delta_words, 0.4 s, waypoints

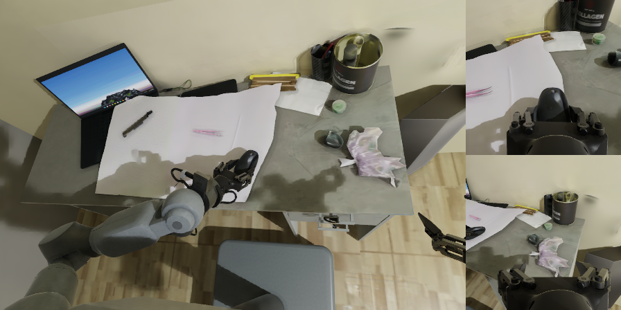R 248 616 120, -26 58 77, 95 1 32, 89. L -169 788 311, 37 67 64, 87 -1 -49, 58. Camera 850, -24 89 39, 97 26 0

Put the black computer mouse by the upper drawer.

L right 119 near 23 cw 23 close 13
